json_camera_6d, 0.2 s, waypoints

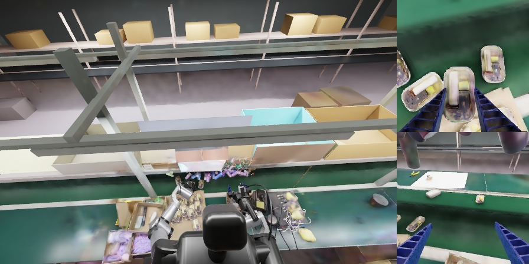R 279 396 1146, -19 -49 85, 98 -18 11, 103. L -62 477 1345, 16 16 97, 97 13 -18, 48. Camera 1337, -3 -70 -71
{"right": {"position": [0.279, 0.396, 1.146], "rotation": [-0.099, -0.856, -0.508, 0.977, -0.179, 0.111], "gripper": 0.103}, "left": {"position": [-0.062, 0.477, 1.345], "rotation": [0.156, -0.979, 0.130, 0.975, 0.131, -0.182], "gripper": 0.048}}

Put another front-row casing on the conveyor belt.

{"right": {"position": [0.279, 0.396, 1.146], "rotation": [-0.099, -0.856, -0.508, 0.977, -0.179, 0.111], "gripper": 0.103}, "left": {"position": [-0.053, 0.487, 1.392], "rotation": [0.159, -0.978, 0.138, 0.975, 0.134, -0.178], "gripper": 0.033}}
